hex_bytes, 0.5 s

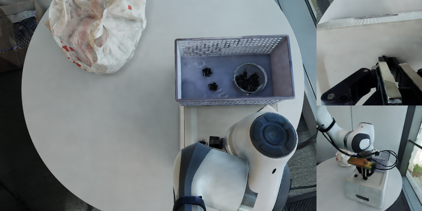R 143 762 36, 0 100 0, -99 0 12, 16. Camera 933, -7 98 19, 100 7 0

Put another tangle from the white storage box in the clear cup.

6C67C944E8008077FBFFF
